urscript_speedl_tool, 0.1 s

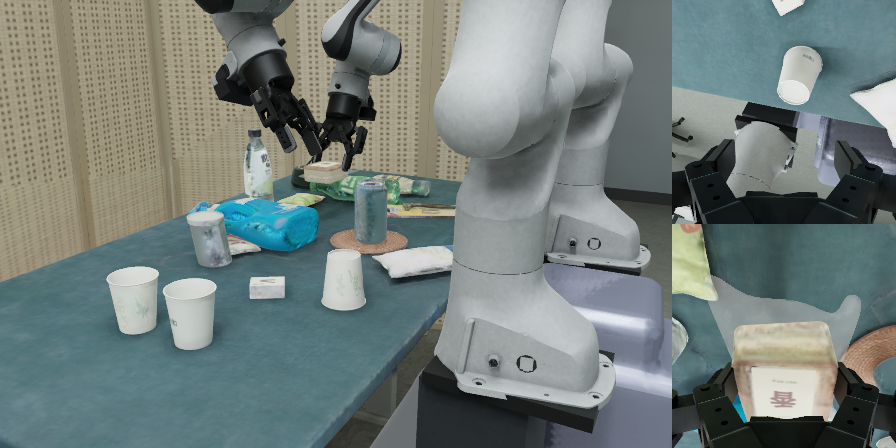R -11 301 1411, -22 91 -36, 86 1 -51, 67. L -54 187 1004, 43 80 -43, 45 23 86, 74. Camera 428, 0 30 95, 100 0 0

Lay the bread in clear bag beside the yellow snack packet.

speedl(in_tool([0.061, -0.020, 0.085, -0.03, -0.01, -0.11]), a=5) # right
rq_move(53) # right
speedl(in_tool([-0.007, 0.023, 0.070, 0.26, -0.14, 0.37]), a=5) # left
rq_move(33) # left
